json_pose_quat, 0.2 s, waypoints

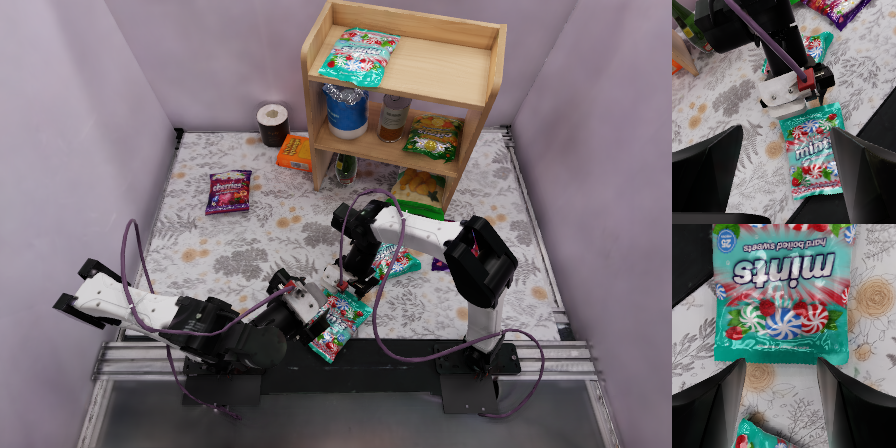R 155 2 63, -52 37 -77, 60 80 -2, 57. L 72 75 261, 68 -66 -30, -73 -64 -24, 72. Camera -177 21 951, 51 1 -86, 0 -100 -2
{"right": {"position": [0.155, 0.002, 0.063], "rotation": [0.327, -0.298, -0.891, -0.101], "gripper": 0.057}, "left": {"position": [0.072, 0.075, 0.261], "rotation": [0.150, 0.702, -0.397, 0.572], "gripper": 0.072}}

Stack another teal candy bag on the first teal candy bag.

{"right": {"position": [0.155, 0.003, 0.064], "rotation": [0.327, -0.298, -0.891, -0.103], "gripper": 0.056}, "left": {"position": [0.064, 0.085, 0.222], "rotation": [0.049, 0.661, -0.496, 0.561], "gripper": 0.066}}
